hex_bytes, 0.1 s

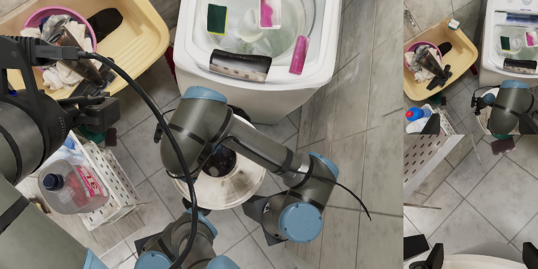R -159 1479 184, -34 93 -14, 17 21 96, 88. L -178 440 125, 1 87 49, 100 0 -4, 87. Camera 1970, 0 99 16, 100 0 0

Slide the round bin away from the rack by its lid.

7DE8017F380080080000080080080080080080001B
